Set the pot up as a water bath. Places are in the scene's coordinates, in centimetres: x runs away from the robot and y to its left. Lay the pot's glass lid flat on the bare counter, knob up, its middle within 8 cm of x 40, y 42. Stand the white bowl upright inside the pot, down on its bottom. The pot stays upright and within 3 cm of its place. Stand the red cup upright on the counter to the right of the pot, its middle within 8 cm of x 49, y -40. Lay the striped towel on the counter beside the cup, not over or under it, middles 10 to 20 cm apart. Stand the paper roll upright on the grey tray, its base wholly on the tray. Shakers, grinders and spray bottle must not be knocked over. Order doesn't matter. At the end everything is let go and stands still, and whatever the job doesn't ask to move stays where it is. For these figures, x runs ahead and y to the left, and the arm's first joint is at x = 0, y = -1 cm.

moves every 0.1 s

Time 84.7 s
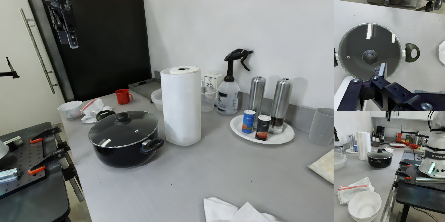C526 R426508385490599508433487573089e326420326

R491508509
R483516518500502500500
R475523527
R479519525502503500500
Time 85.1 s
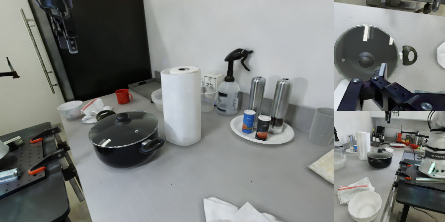C526 R422513388489599507433488573089e326420326

R477519527502504499492
R476519528503505499492
R472522532503505499494
R477516525503504499500
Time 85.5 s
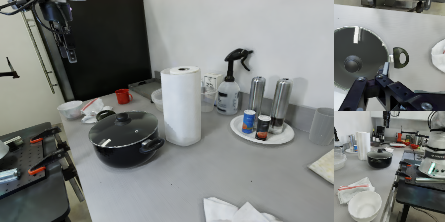C526 R415520396489599507434487574081e326420327

R476517525503504499500
R475517526503504499500
R472521530503505499500
R477516524503504499500
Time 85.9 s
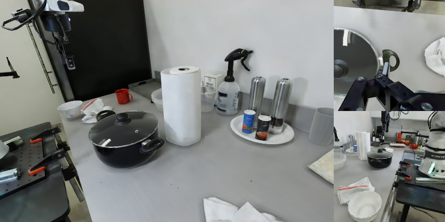C526 R408526403489599508436487576082e327420326

R477517525502504499492
R476519527503505499492
R473523531503505500493
R478519525502504500500
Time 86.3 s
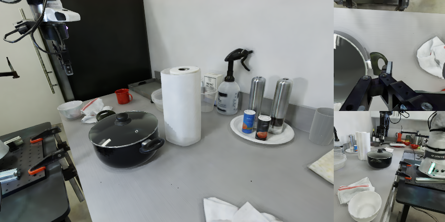C526 R401531410490599510438486577074e328419327

R478520525501504500500
R477521528501504500500
R474525532502505501500
R479520525502504501500
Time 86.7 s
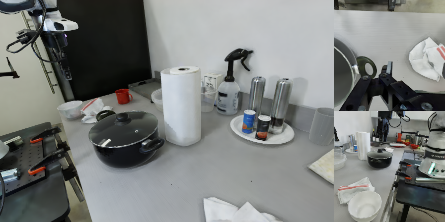C526 R395537417491599511439486578073e331418329

R478521525501504501492
R478522527501504501492
R474525532501505501494
R479521525501504501500
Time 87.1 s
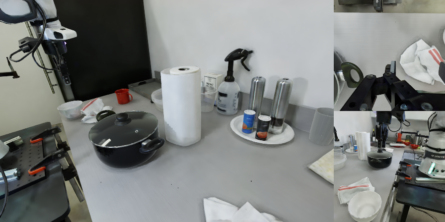C526 R388543424491599511441486580065e335416334

R478522526501504501500
R477523527501505501500
R473526531502505501500
R478521525501504501500
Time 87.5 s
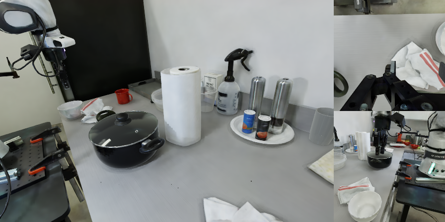C526 R381550430491599512443485581065e340414341

R477522526501504501493
R477522529501504501493
R474524535501505501494
R479519530501504502500
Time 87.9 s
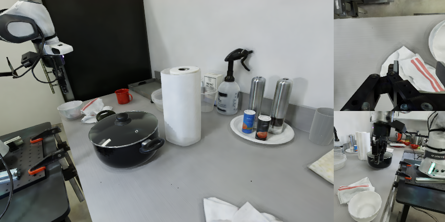C526 R375556436492599513445485582058e344414350

R477521531501504502500
R477523533501505502500
R474524535501505502500
R478521530501504502500
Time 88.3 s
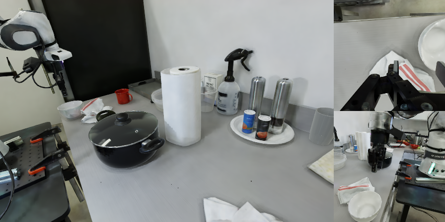C526 R368562443492599513447484583057e349415360

R480519528501504502492
R484517525501504501492
R486514523501503501494
R487512521
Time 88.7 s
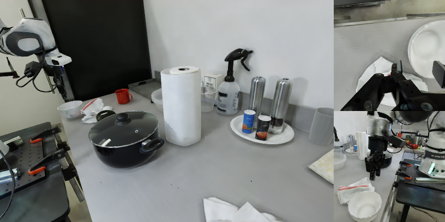C526 R363567449491599514449483585049e353416368

R489510518
R491508516
R492507515
R493506514501502500500
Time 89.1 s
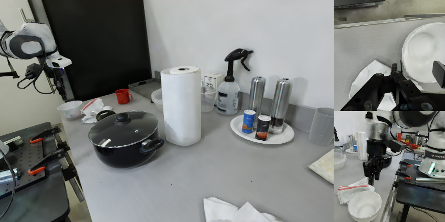C526 R361569451491599514450483585049e355418373

R493506513
R493506513
R496504511
R498503509
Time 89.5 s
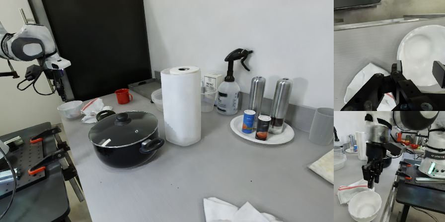C526 R359571453491599515450483585049e356418375

R501501507
R502500506
R502500506
R501500506
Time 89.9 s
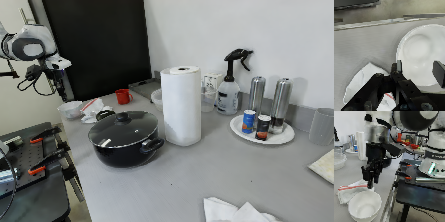C526 R359571454491598515451483585049e356419376

R501500505
R500500504
R500500502
hold
